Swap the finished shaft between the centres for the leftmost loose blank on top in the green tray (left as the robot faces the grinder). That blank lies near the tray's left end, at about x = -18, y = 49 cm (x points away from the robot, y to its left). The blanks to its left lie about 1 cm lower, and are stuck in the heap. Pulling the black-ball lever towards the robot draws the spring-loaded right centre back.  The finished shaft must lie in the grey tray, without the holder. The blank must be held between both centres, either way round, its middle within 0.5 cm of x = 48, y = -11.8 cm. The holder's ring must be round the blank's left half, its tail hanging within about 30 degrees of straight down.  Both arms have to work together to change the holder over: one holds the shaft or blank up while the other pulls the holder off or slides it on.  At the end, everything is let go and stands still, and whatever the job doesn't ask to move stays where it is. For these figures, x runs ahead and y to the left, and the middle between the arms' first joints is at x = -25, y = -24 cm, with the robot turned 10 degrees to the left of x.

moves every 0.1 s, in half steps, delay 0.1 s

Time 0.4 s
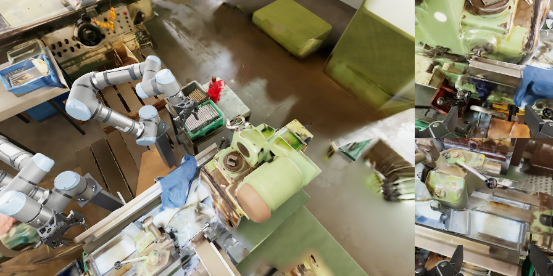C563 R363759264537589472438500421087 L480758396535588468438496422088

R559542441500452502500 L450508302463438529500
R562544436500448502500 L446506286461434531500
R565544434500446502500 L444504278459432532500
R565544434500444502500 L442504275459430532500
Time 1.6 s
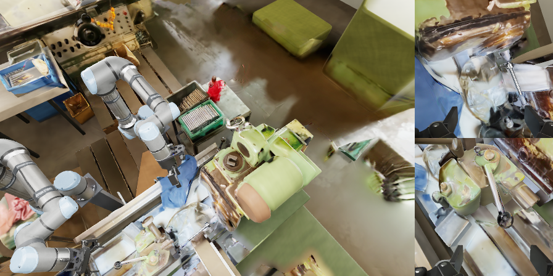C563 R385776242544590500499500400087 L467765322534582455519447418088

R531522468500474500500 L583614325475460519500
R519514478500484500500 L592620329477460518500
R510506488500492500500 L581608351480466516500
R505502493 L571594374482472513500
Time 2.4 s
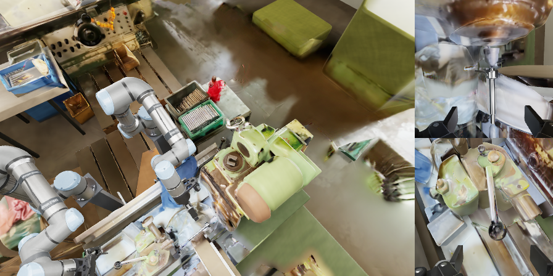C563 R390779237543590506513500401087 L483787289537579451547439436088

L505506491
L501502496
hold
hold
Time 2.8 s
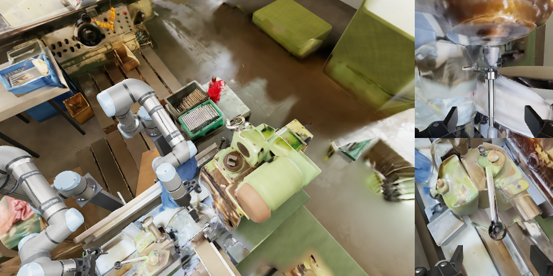C563 R390779237543590506513500401087 L484788288537579451547439436088

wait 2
R502504500 L502504498
R504508499 L505508495
R512520500500500500468 L512518490500498500460
R518532499500498500468 L519528482500498500460
R526548499500498500468 L528542475500498500460
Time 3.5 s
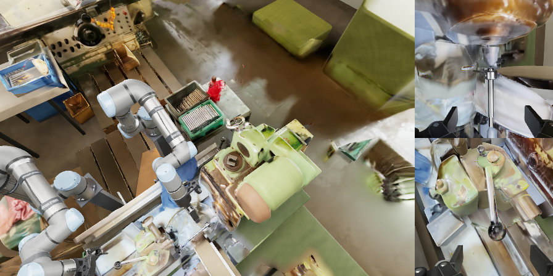C563 R390780237543590506513500401087 L484789287537579451547439436088

R531558501 L535550467
R535564500500498500483 L538558465500498500460
R536568500 L542562462500498500464
R533562500 L539556467500498500474
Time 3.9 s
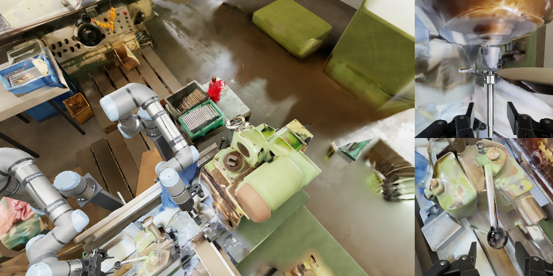C563 R394786237543590506513500401055 L488794284537579451547439437048

R529554501 L534550472500498500474
R518538501 L525534479500500500486
R513526502 L516522489
R506516501 L509512494
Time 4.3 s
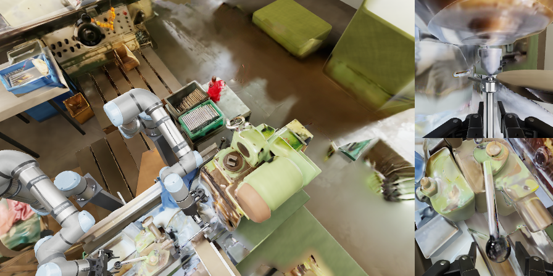C563 R397792237543590506514500401055 L492800280537579451548439437021

R504510501 L506506497
R502506502 L504502499
R502504500
hold
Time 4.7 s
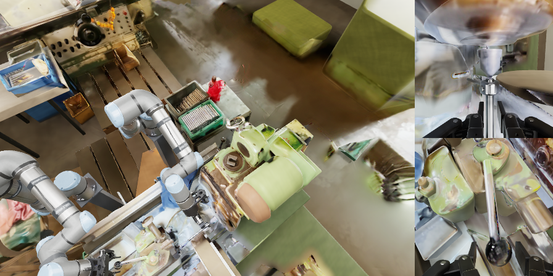C563 R398793237543590506514500401055 L492801279537579451548439437021

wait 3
R500500500 L500502500
R500500502
R498500502 L504508497
R499500504 L509514494
R499500504 L513518492
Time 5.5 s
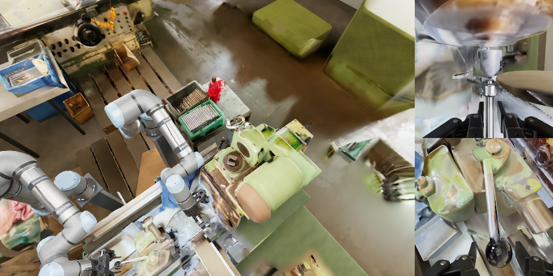C563 R398793237543590506514500401055 L493801279537579451548439437021

R499498506 L515520491
R499498506 L517520491
R499498506 L517518493
R499498504 L513514494
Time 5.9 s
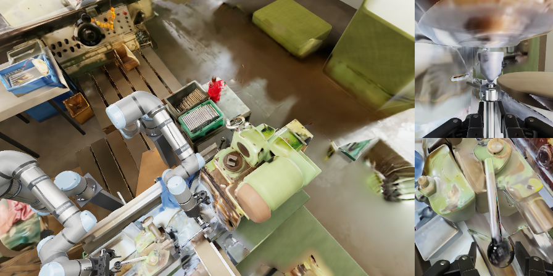C563 R398794238543590506514500401055 L494804278537579451548439437021

L509508496
L506504497
hold
L502500500500500500479
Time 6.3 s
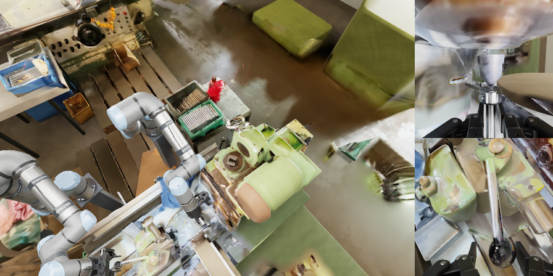C563 R398794238543590506514500401055 L496805278537579451548439437021

L500500500500500500479
L500500500500500500479
hold
L497500505500500500487
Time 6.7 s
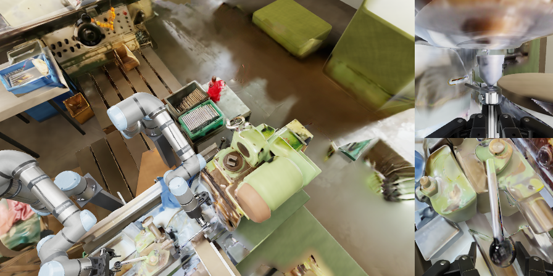C563 R398793238543590506514500401055 L496805278537579451548439437013

L497500505500500500488
L497500505500500500488
L497500505
L497500505
L497500505
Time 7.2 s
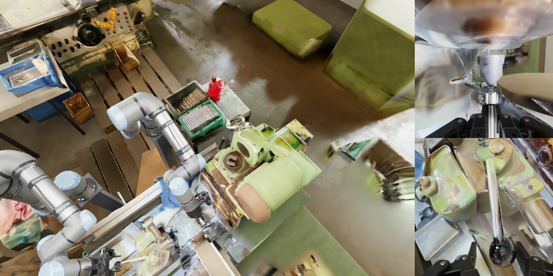C563 R398793238543590506514500401055 L496805278537579451548439437013

L497500505
L497500505
L497500505
L497500505
L496500503
R499502516500510500500 L496500503
R500500533500522500500 L497500505
R503500560500542500500 L497500505
R505498582500558500500 L497500505
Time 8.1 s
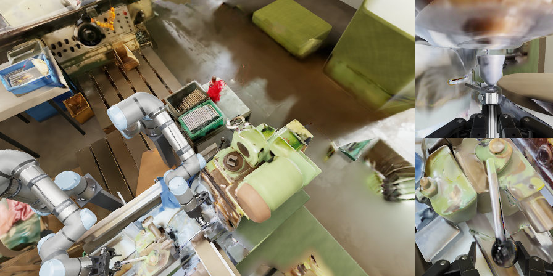C563 R397794240543590504510500401055 L496805278537579451548438437013

R514498599500570500500 L496500503
R521498606500576500500 L496500503
R529498609500580498500 L494500503502502498490
R537498607500582498500 L492502501503506495490
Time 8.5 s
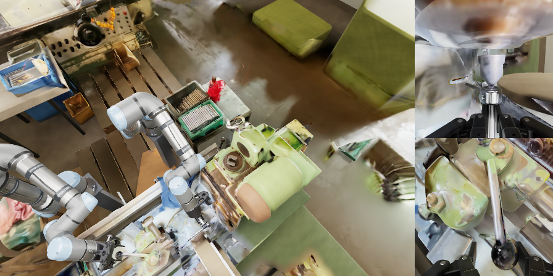C563 R399794250542590493483500401055 L495805278537579451548439437013

R533498583500566498500 L492502503506514491490
R525498561500548498500 L492504503510520486490
R517498538500528498500 L490504502512522486490
R508498521500516498500 L488504500512522486490
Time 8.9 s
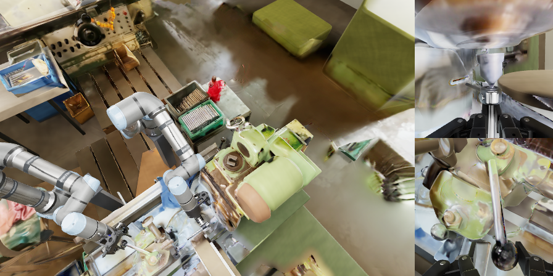C563 R403794260538590481456500410055 L495806278537579451543439434013

R504500511500506498500 L484500499510518488490
R501500508 L482494499506514491490
R498500502 L475476508505510493490
R498500498500496500500 L471460519501506496490
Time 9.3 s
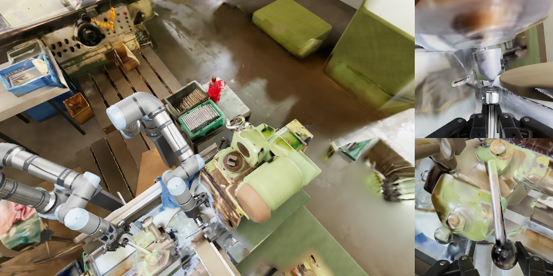C563 R403793262538590479452500412055 L493806278537579451533440428013

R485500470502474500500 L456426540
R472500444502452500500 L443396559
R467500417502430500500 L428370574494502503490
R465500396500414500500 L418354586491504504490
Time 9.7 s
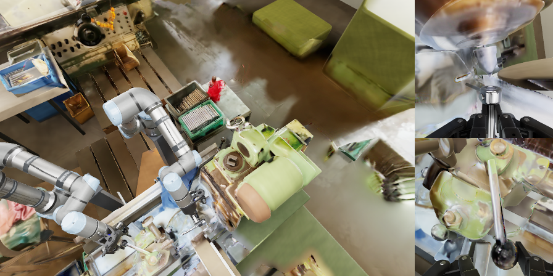C563 R402794259539590482460500409055 L489799282538579451532439427013

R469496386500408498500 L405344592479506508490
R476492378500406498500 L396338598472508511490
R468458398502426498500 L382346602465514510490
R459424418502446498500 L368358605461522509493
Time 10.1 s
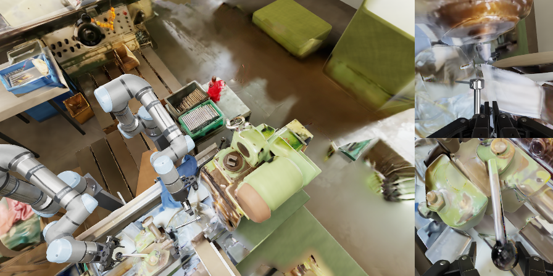C563 R398793246542591498495500400055 L478780293534576445532435431005

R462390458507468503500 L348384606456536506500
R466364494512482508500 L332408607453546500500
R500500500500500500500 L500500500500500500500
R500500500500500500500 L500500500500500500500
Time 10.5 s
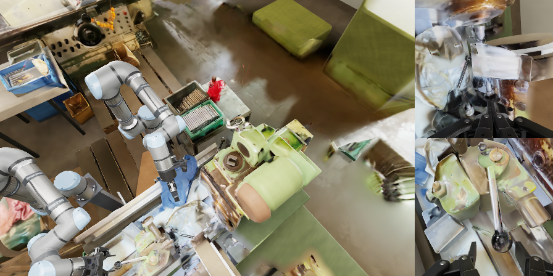C563 R394781239541591508513503401055 L460765306523565427525424440000

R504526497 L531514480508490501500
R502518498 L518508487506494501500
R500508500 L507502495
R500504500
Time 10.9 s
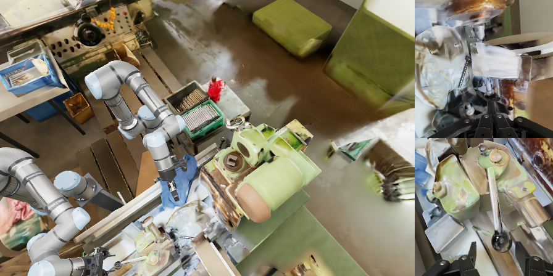C563 R394784239542591506512501401055 L464767304526567431527426438000

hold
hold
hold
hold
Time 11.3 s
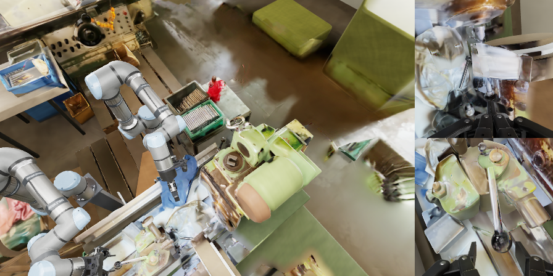C563 R394784239542591506512501401055 L464767304526568431527427438000

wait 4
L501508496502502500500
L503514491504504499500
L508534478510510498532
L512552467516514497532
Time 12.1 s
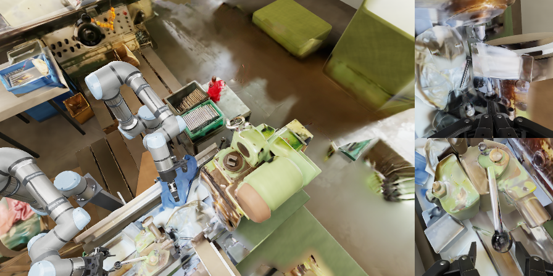C563 R394784239542591506512501401055 L464767303525568431527427437000

L520578454523522494532
L524598443529526493532
L529612434535530492517
L530620430537534493500
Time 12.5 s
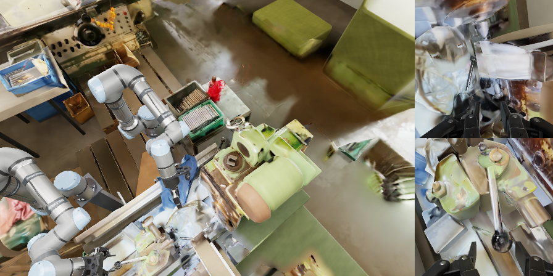C563 R394784239542591506512501401055 L466776298521574436521432429031

L532624427539534493500
L531626425539536493500
L529610436533532494500
L525594445530526495500
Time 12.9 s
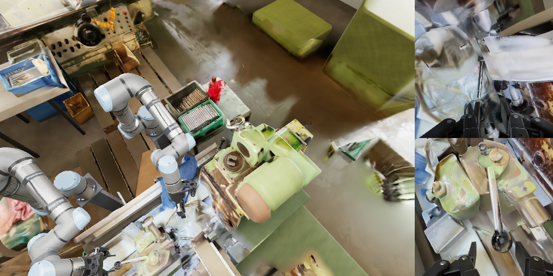C563 R394784239542591506512501401055 L470790290515583446508444417032

L518566462520518496500
L510542476512512498500
L506524487506506499500
L503512493
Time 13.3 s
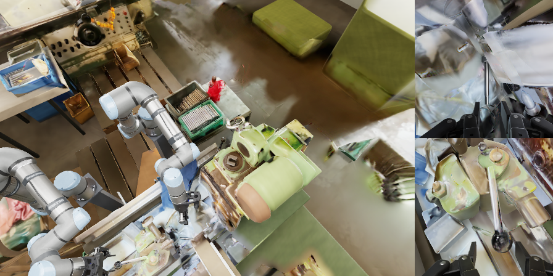C563 R394784239542591506512501401055 L472799284512587453500452412032

L502506498
hold
hold
hold
